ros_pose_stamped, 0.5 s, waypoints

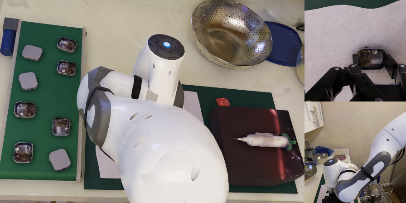R 555 -235 20, 0 0 -100, 100 -7 0, 46. Camera 145 -9 859, 49 -30 -82, -16 -96 25
pose: {position: {x: 0.5554, y: -0.2354, z: 0.0204}, orientation: {x: 0.732, y: 0.681, z: 0.001, w: 0.001}}
gripper: {position: 0.0461}

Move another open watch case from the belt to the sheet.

pose: {position: {x: 0.5555, y: -0.2355, z: 0.0202}, orientation: {x: 0.733, y: 0.680, z: 0.003, w: 0.001}}
gripper: {position: 0.0863}
